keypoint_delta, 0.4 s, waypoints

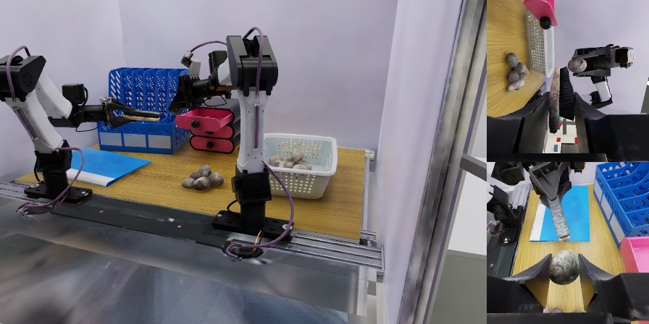R -221 253 1153, -93 21 30, 32 10 94, 36. L -370 288 1178, 96 2 30, 2 -100 2, 33. Camera 493, 0 36 93, 100 0 0

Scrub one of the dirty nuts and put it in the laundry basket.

R435496529504443516476433448 L500500500499533499501468500
